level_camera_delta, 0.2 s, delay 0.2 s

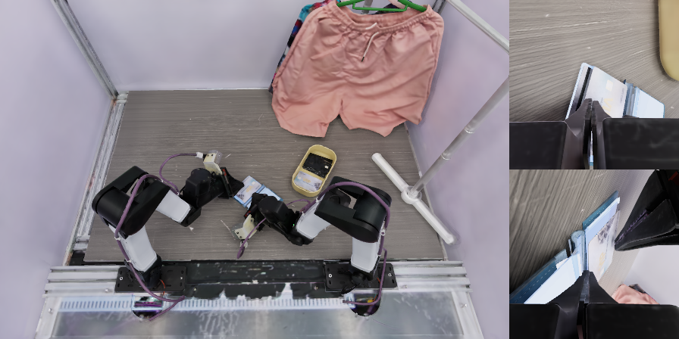R -17 933 429, -63 53 57, -40 -85 35, 0. L -65 921 474, 62 39 69, 74 -59 -33, 0. Camera 949, -1 87 50, 100 2 0

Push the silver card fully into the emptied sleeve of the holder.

R512473493499499500500 L498474496495500504500
